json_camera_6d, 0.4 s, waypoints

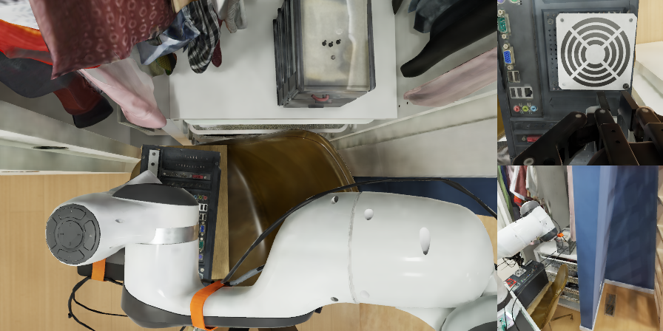R -211 89 763, -3 3 100, -99 -11 -3, 20. Camera 731, 8 -2 -100
{"arm": {"position": [-0.211, 0.089, 0.763], "rotation": [-0.107, 0.994, -0.032, -0.994, -0.107, -0.026], "gripper": 0.020}}

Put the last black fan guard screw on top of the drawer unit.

{"arm": {"position": [-0.231, 0.090, 0.781], "rotation": [-0.097, 0.995, -0.025, -0.992, -0.098, -0.074], "gripper": 0.020}}
